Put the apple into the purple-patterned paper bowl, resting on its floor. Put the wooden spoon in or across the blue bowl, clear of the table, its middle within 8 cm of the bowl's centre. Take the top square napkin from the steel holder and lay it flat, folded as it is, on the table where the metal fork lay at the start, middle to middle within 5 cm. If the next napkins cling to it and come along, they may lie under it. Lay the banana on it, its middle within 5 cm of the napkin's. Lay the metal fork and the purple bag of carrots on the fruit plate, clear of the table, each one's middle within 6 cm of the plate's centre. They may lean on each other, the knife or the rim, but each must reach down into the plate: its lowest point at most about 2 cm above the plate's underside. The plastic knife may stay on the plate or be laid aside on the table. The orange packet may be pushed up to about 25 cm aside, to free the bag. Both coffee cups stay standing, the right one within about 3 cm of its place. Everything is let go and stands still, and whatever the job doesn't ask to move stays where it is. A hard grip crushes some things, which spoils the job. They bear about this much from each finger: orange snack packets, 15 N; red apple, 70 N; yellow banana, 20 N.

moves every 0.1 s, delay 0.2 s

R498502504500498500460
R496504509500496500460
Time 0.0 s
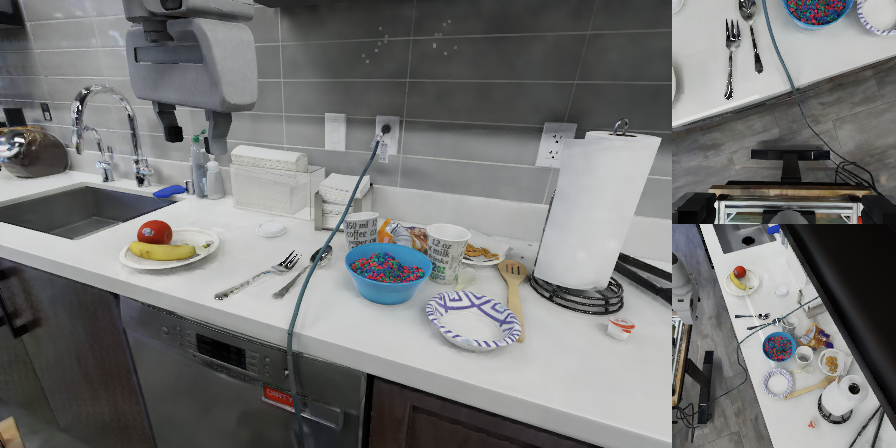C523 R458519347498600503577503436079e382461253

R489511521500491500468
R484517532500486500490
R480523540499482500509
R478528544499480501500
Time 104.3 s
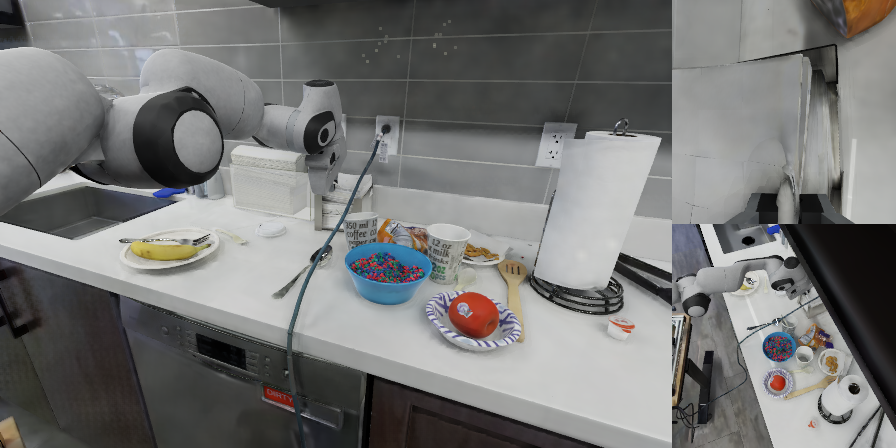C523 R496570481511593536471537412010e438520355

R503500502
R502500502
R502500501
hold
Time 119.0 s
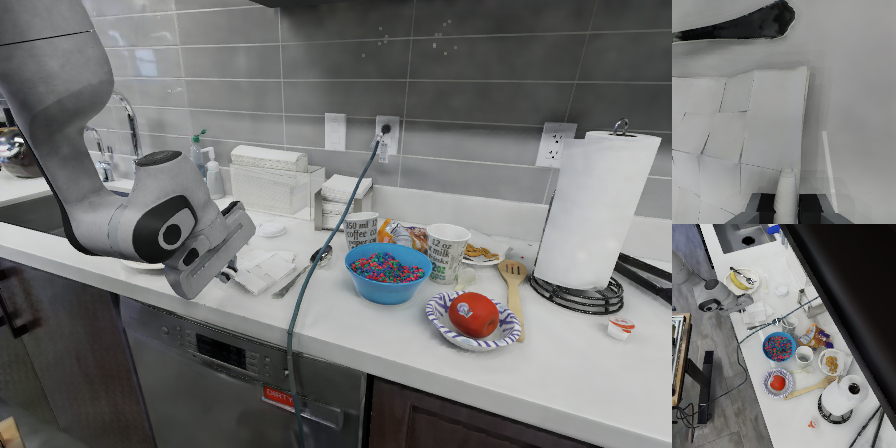C523 R443597405518593533453538420010e409466327

R502502503
R502502503
R502502503
R502502503
R502502502
R502502502
R501502501
R501502501
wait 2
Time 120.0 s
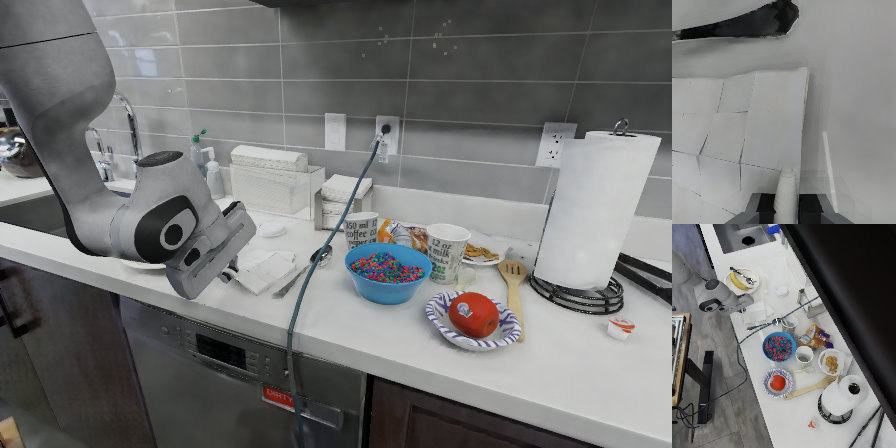C523 R443597405518593533454538420010e409467327

hold
hold
hold
R499500499500501500521
R499500499500501500521
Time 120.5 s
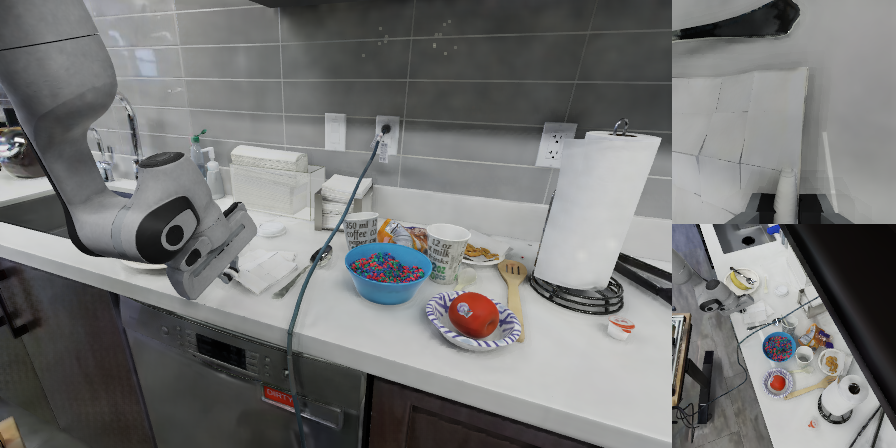C523 R444598405518593533454538420010e409467328

R499500499500501500514
hold
hold
hold
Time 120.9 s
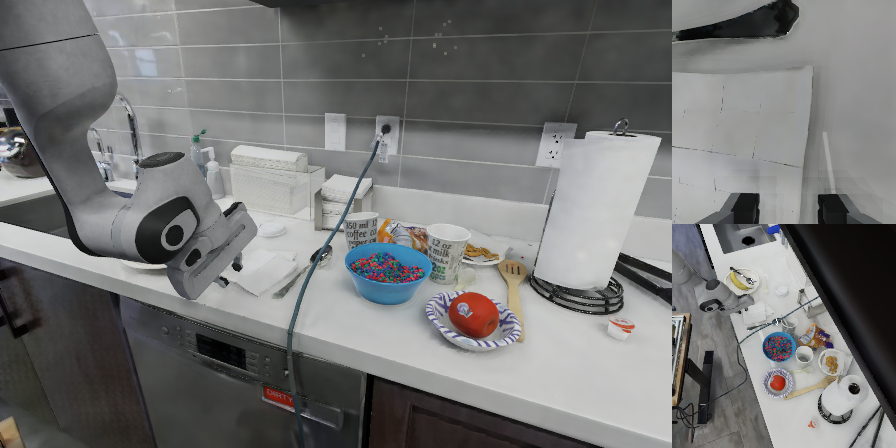C523 R444598405518593533453538420031e409467328

hold
hold
hold
hold
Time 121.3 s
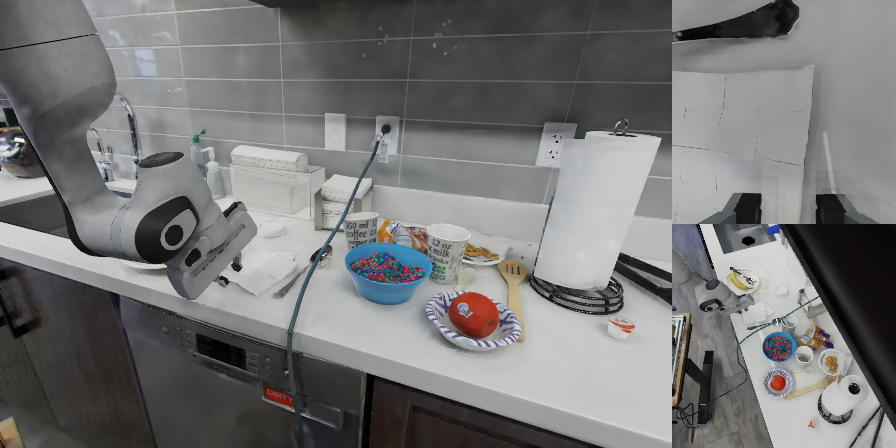C523 R444598405519592533453538420030e409467328

hold
hold
hold
hold
R499496498
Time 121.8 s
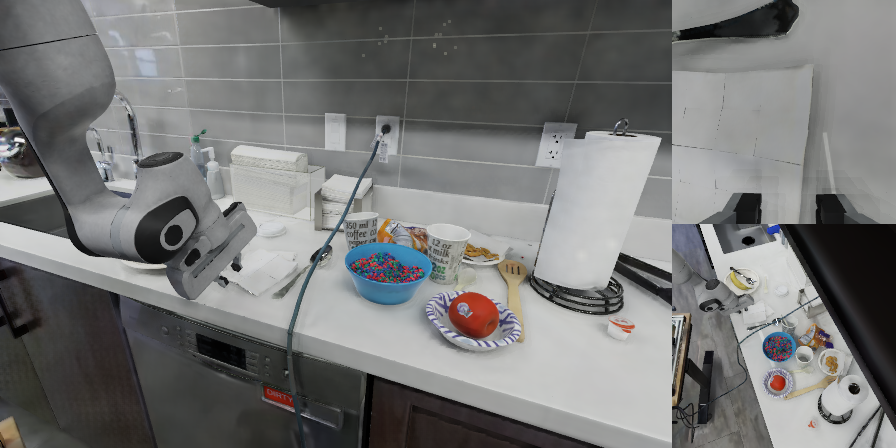C523 R444598405519592533453538420030e409467328

R498493497
R496483494
R494474491500498500500
R494466492499495501517
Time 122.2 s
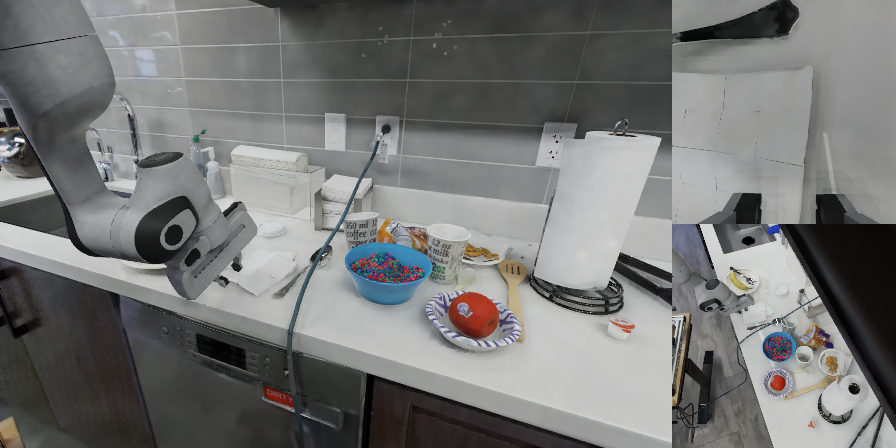C523 R444597405519592533453538420030e408467327

R494461494498491501517
R499463501496484501510
R505467507494478500500
R511472513493474499500
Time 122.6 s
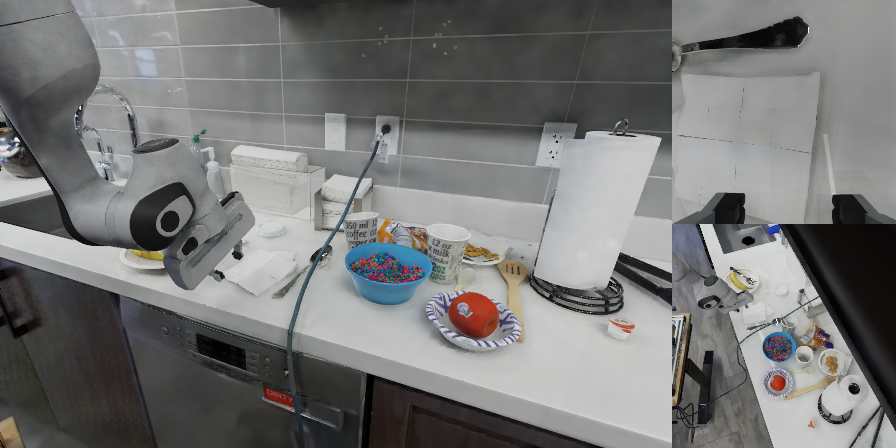C523 R443591406519593533456538419047e406464323

R517474520493472498500
R520476525493471498500
R520478527493471498500
R518478528493472498500
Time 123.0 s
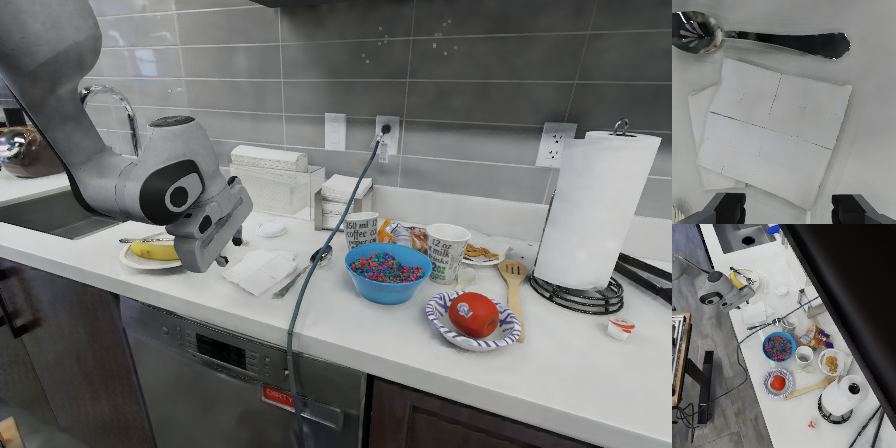C523 R445585409512595530475532409047e410461318

R517480529493472498500
R517482529493472498500
R518485529493471498500
R519490528493471498500
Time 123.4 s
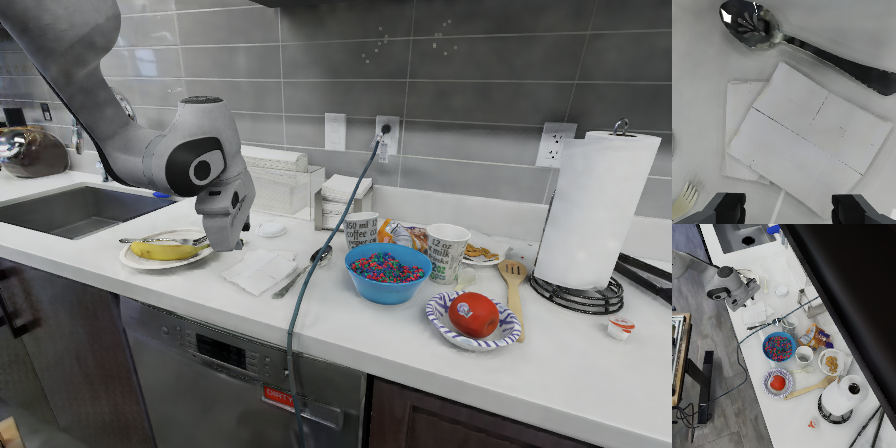C523 R449579415507597525501525403047e413461317

R519493527493472498500
R519496525493472498500
R518498524493472498500
R518499523493471498500
